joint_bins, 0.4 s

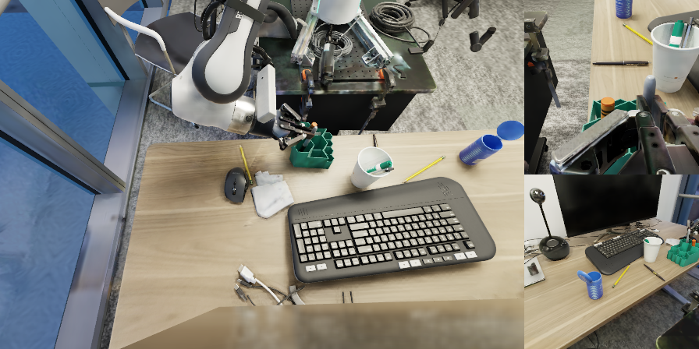R joints -31 60 -5 -75 51 83 34, 575 -141 125, -3 91 -40, 100 3 -1, 10. Camera 958 -261 651, -44 0 -90, -2 100 1

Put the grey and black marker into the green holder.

128 128 128 128 129 127 128 74
